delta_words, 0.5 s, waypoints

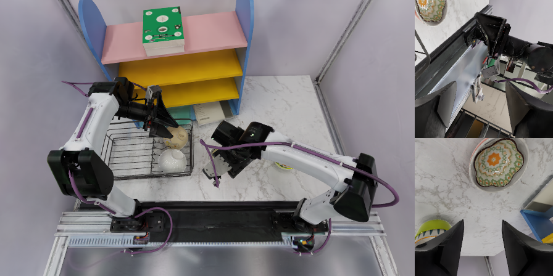R 85 690 319, -17 97 19, -63 -26 73, 50. L -136 576 366, 90 43 -1, 43 -90 1, 65. Camera 859, -3 87 50, 100 3 0

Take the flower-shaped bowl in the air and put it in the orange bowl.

R up 5 near 2 tipaway 0 open 1 L right 0 tipaway 0 close 1
